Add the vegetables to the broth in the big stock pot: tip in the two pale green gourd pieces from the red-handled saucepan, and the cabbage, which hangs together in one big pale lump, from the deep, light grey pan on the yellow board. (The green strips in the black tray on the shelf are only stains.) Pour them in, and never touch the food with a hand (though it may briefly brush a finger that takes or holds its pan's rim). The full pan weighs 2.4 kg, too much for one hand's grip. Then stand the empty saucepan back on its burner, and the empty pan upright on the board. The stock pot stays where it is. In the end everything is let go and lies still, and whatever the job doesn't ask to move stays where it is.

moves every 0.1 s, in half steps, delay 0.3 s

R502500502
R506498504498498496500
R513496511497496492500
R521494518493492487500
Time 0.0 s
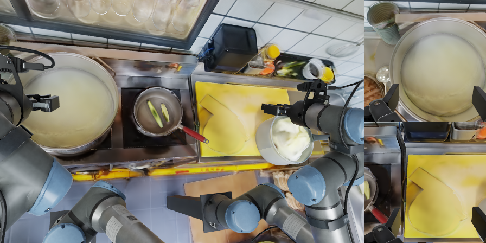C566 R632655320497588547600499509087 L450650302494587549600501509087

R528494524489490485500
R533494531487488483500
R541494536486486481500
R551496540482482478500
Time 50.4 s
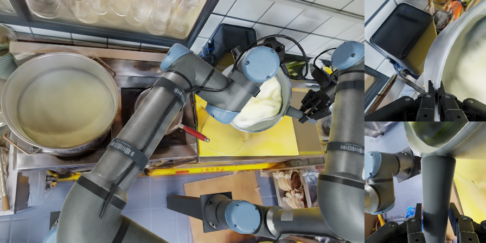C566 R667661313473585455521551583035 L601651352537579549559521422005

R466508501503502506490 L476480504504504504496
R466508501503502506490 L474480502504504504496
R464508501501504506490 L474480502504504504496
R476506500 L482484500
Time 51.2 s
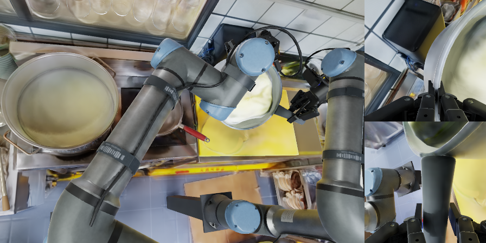C566 R656664313466583457520552583035 L593648353534580550555526420005

R466508501503502506490 L476482502504504504496
R464508501503504506490 L474480504504502504496
R464506501503504506490 L474480504504504504496
R472504502504502504490 L480482502
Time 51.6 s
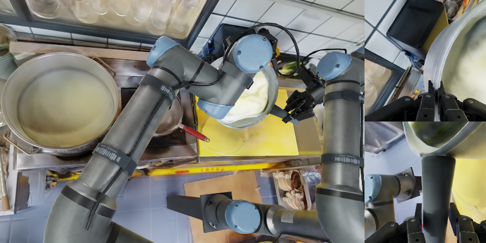C566 R650666313462583459520551584035 L588647354532580550552530420005

R472504502504502504490 L482482502504504502496
R472506502504502504490 L480482500504502504496
R464508501503504506490 L476480502506504504496
R464506503503502506490 L476480502506504504496
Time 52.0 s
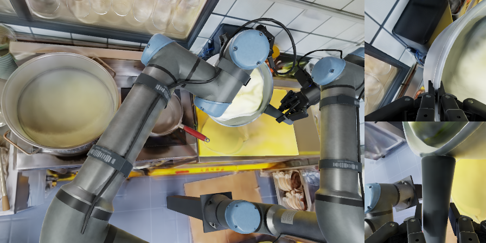C566 R645667313459582461520550584035 L584646355531581551550532419005

R464506503503502506490 L476480504506504504496
R466506503503502506490 L478480504506504504496
R466508501503504506490 L476480502504504504496
R472504502504504504490 L482482500
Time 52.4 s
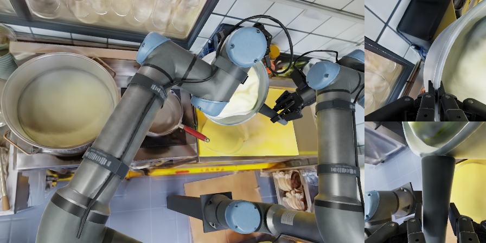C566 R639668313455581463519549585035 L580644356529580552547535419005

R472506502504504504490 L482484500504502502496
R472504504504502504490 L482480502506502503496
R466506503503502506490 L478480502506504504496
R466506503503502506490 L478480502506504504496
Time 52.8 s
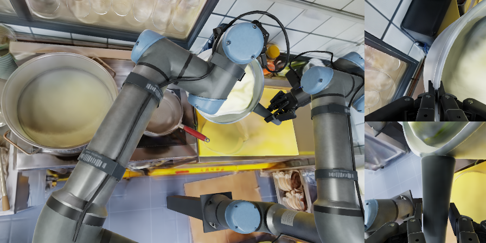C566 R634669313452581465520548585035 L576643357528581552545537419005

R464506501505504506490 L476480502506504504496
R464506503506504504490 L476478502506504504496
R464506503506504504490 L476480504506504504496
R474504502 L482484502
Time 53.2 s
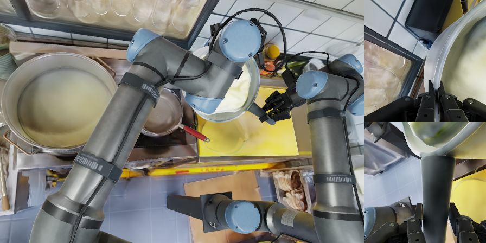C566 R629670314449580467520548586035 L573641358526580553542540419005

R472504502504502504490 L482482502506504503496
R472504504504502504490 L482482500506504503496
R464506503505504506490 L478480502506504504496
R466504503505504506490 L480478502506504504496
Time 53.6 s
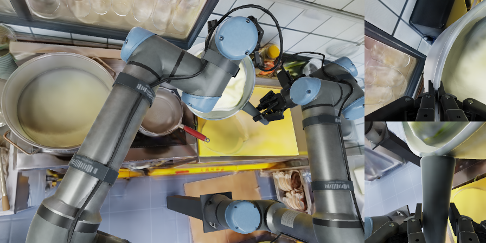C566 R624671314447579470520546586035 L569640359525580555539543419005

R464504503505504506490 L478480502506504504496
R465504505505504506490 L478478502506504503496
R466506503504504504490 L478480502506504503496
R472504504504502504490 L484482503506504503496
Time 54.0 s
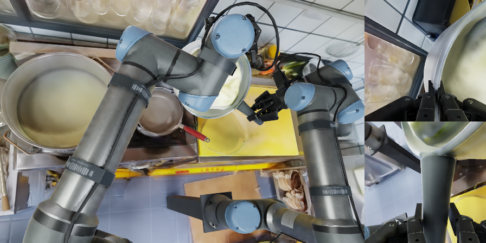C566 R617672315443578474521544587035 L565638359524579556535547419005

R472504502504502504490 L482482500506504503496
R472504504506504504490 L482480500506504503496
R466504503506504504490 L478478502506504503496
R465504505506504504490 L480478502508504505496
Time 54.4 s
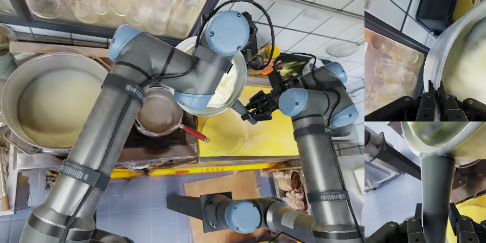C566 R612673315441577477521543588035 L562636360523579557532549419005

R466504503505504506490 L478480502508504505496
R466504503505504506490 L478478502508504505496
R466502503506504504490 L478480502506504503496
R472502504 L484480503506504503496
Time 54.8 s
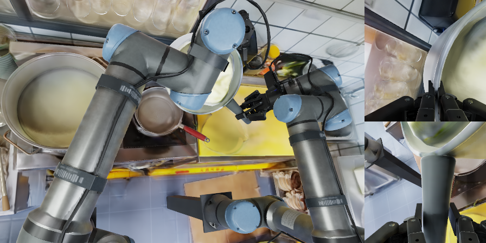C566 R606674316438576481523541588035 L558635361522578559529552420005

R472502504504502502490 L484482501506504503496
R470504503504504504490 L484480503508504503496
R465504505505504506490 L480478500508504503496
R465504505505504506490 L480478500508504503496
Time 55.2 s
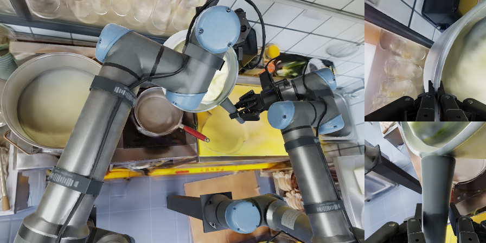C566 R601675316436575484524539589035 L555633362522577560526555420004

R465502505506504504490 L480478500508504503496
R466502503506504504490 L480478502508506503496
R466502503506504504490 L480478502508506503496
R472502504506504504490 L484480501506504503496
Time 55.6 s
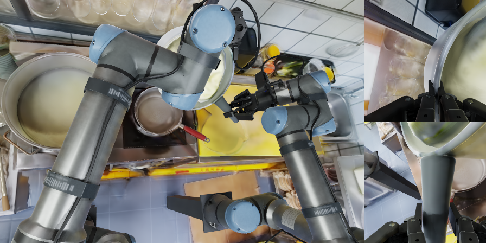C566 R595676317433573488525537589035 L551631362521575562523558422004

R472502504506504504490 L484480501506504503496
R472502504506504504490 L484480501508504503496
R465502505506504504490 L480478500508506503496
R465502505506504504490 L480478500508504503496
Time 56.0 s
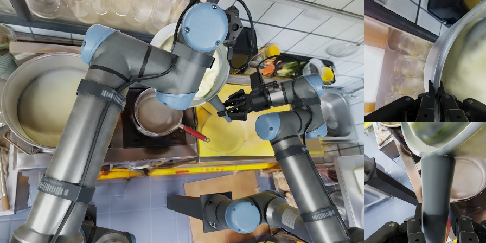C566 R590676318431572492527535590035 L548630363521574563519560423004

R465502505506504504490 L480478500508506503496
R467502505506504504490 L480478500508506503496
R466502503506506504490 L480478500508506503496
R474502504506504503490 L484480499506504503496
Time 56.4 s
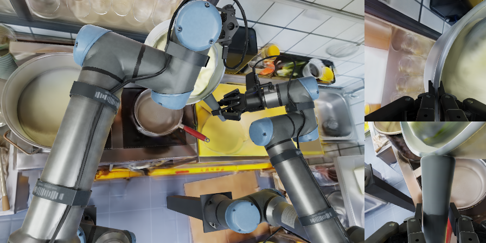C566 R584677319429571496528533590035 L545628363522573565516563424004

R474502504506504503490 L484480499508504503496
R473502506506504503490 L484480501508504503496
R465502505506506504490 L480478500510504503496
R465502505506506504490 L482478500508506503496
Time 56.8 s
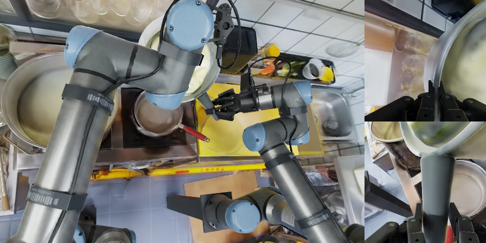C566 R579677320428569500530531590035 L542626364522571566512566425004

R465502505506504504490 L480478498508506503496
R467502505506504503490 L482478498508506503496
R465502505506504503490 L480478498508506503496
R474502504506504503490 L486480499508504503496
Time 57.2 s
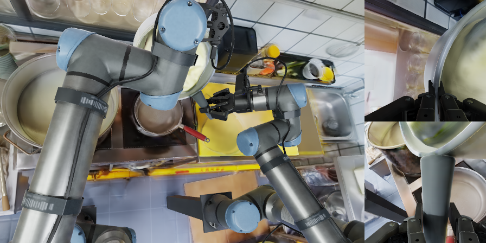C566 R573677321426567505533529590035 L539625364523569568508568428004

R474502504506504503490 L486480499506506503496
R472502504506504503490 L484480499506504503496
R465502505506506503490 L480480498506506503496
R465502507506506504490 L480478498508506503496
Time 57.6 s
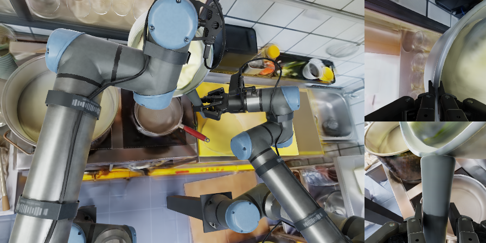C566 R568678321426566509534526590035 L536623364524568570505571429004

R467504507506506504490 L482480498508508503496
R467504507506506504490 L482478498508508503496
R467504505506506503490 L482478496506506503496
R474502504506504503490 L484480497506504503496
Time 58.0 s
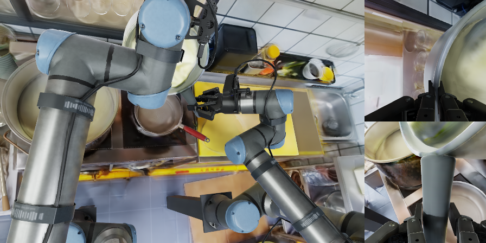C566 R562678323425564514537524590035 L532622365525567570501572431004

R474502504504504502490 L484482497506504503496
R473502506506506503490 L484480497506506503496
R467502505506506503490 L480478496506508503496
R467504505506506503490 L482480496504508502496
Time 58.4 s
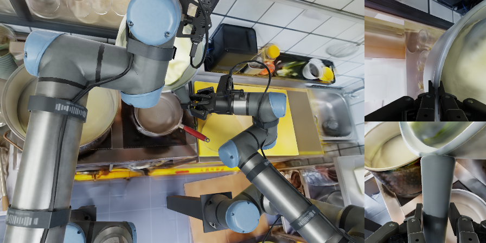C566 R557678324424562518539522589035 L529620365526566571497574432004

R465502505506506503490 L480478496504508502496
R465504505506506503490 L482478496504506502496
R467502507506506503490 L482478494506506503495
R475502506504504502490 L486480495506506503495
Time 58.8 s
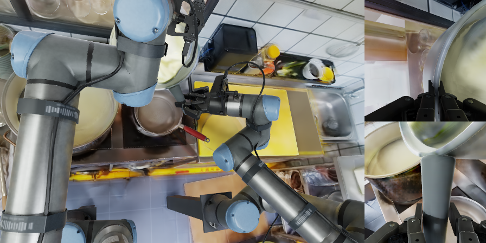C566 R551679325424561523543520588035 L526619365528565570493574434005

R475502506504506502490 L486480495506506503495
R473504506506506503490 L486482495504508502495
R467504505506508503490 L482480494504506502495
R467502505506506503490 L480480494504508502495
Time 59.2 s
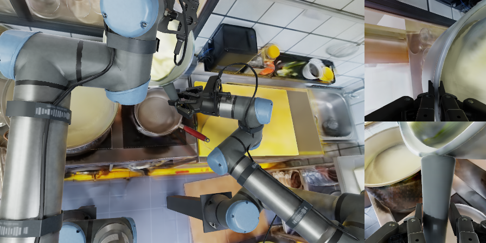C566 R546679326424559527545518587035 L523617365530565570490575435005

R467502505506506503490 L480478494504506502495
R467502507508506503490 L480478494504508504495
R467502507508508503490 L482478494504508504495
R473502506504506500490 L486480495504506502494
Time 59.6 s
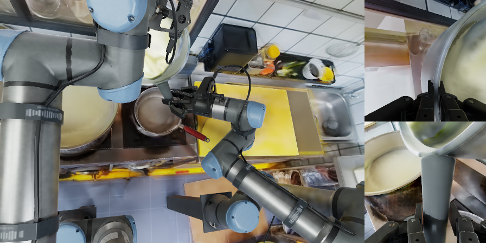C566 R540679327424557533549515586035 L520616365532565569486576436006

R475502506504506500490 L486480495504506502494
R473502506504506500490 L485480493504506502494
R467502507508506503490 L481478492506508504494
R467502507506506503490 L481480492506508503494
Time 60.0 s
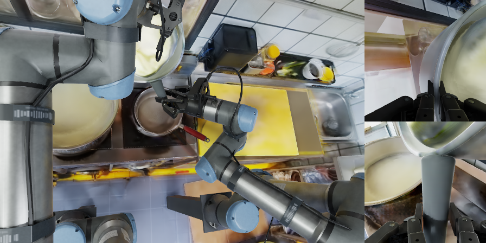C566 R535679328425555537552513585035 L517615365533565568482575437006

R469502509508508503490 L480478494504508504493
R467502507506508503490 L481480492504508504493
R467502507508508503490 L483478492504508504493
R476504504504504500490 L484484495504506502493
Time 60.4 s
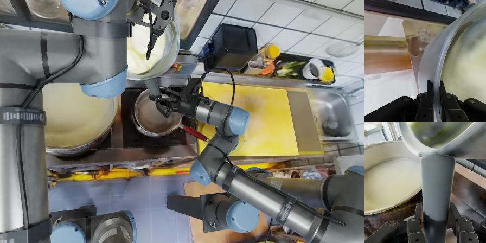C566 R529680329426552543555510583035 L513614364535565568477576439007

R475502506506506501490 L485480493504506502493
R473502508506506501490 L483480492506506503493
R467502509506508503490 L481480492506506504493
R469502509506506501490 L481478492506506504493
